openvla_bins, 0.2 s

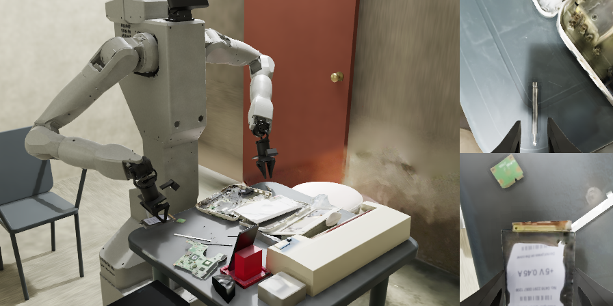R -251 227 1795, 24 84 49, 55 29 -78, 59. L 164 99 2173, 14 98 -14, -96 10 -27, 23. Camera 894, 0 -94 -34

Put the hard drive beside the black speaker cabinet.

122 135 131 129 128 129 52 128 128 128 129 129 128 68
